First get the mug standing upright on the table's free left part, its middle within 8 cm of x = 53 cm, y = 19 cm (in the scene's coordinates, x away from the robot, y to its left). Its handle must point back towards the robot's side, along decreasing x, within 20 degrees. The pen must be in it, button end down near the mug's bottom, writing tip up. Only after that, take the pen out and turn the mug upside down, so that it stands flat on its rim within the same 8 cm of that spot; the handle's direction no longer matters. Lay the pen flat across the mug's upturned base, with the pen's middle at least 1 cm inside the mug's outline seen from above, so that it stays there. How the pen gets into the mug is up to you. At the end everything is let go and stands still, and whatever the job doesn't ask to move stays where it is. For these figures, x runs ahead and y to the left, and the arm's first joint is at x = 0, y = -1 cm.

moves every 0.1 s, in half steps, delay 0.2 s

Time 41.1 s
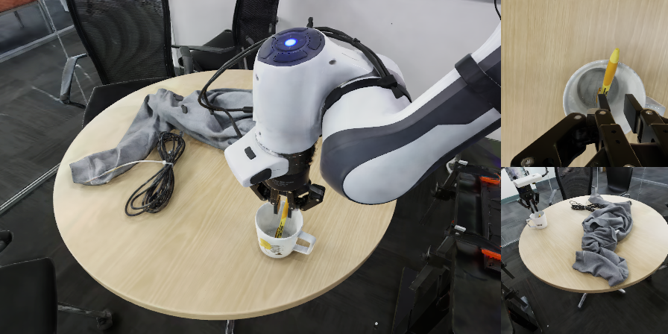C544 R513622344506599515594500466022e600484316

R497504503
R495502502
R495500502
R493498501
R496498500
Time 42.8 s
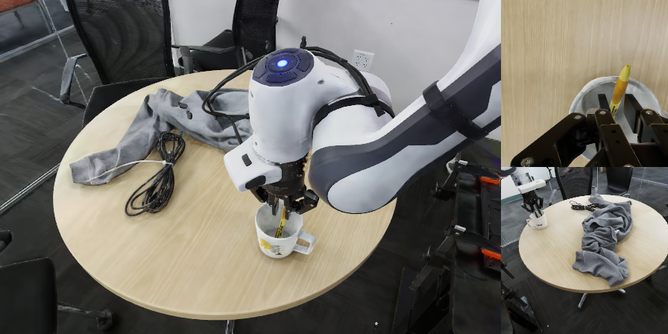C544 R513630348507598516592500460022e596489316

R493528490494500504500
R493516490494500504500
R492508488494500504478
R492502488492500503478
R495502487492500503480
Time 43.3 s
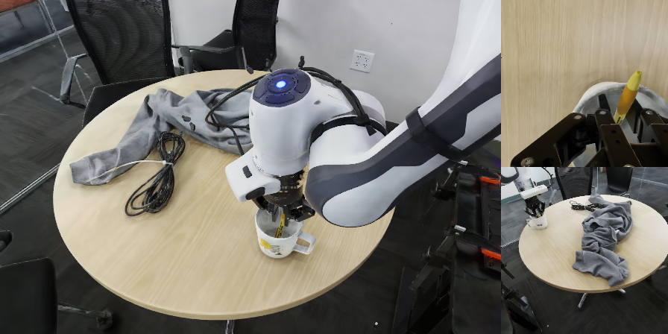C544 R513636348507598517591500459021e593493316

R497502488493500501490
R496502489495498502490
R498502490496498500490
R499502493
R500502496
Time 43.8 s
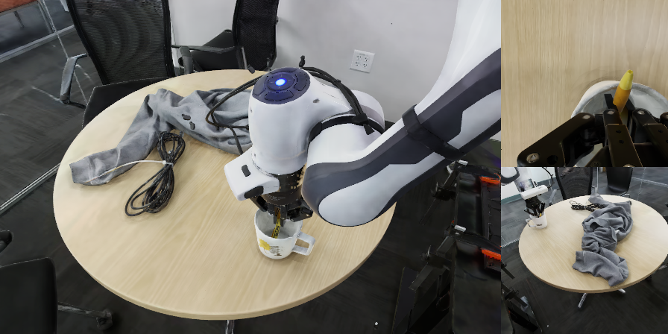C544 R512636348506599515591500459010e593493316

hold
hold
R510486498
R519470495
R519432495
R521396496
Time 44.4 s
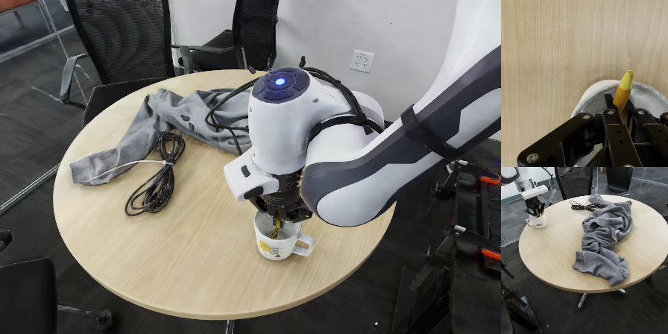C544 R512636347506599514591500459010e593492316

R524370506487494499490
R528360517477488497490e578408571
R544384530467480496490
R554414541460478496490
R576454542455476498490
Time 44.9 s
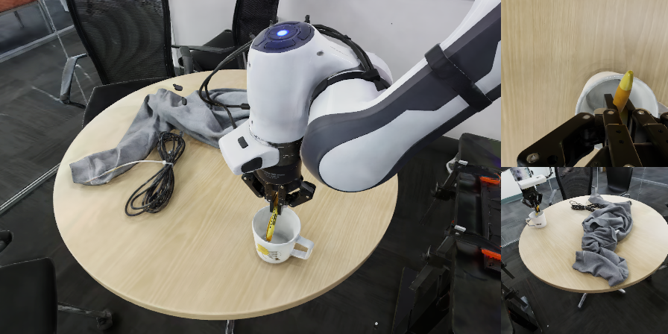C544 R510621346504600507593499463010e599485320

R587482536452476499490
R596506531452474501490
R598516525454474501490
R593524521453474503490
R588528519452476505490
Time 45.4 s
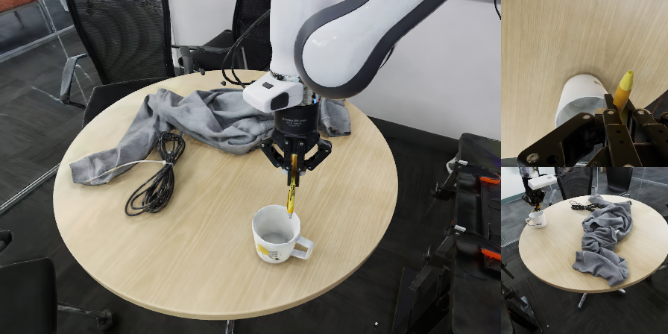C544 R520616356504598480597492479010e604478336

R580538516453476508490
R575552518452476510490
R570568515454478510490
R560574513457480509490
R542560510466484507490e466554572
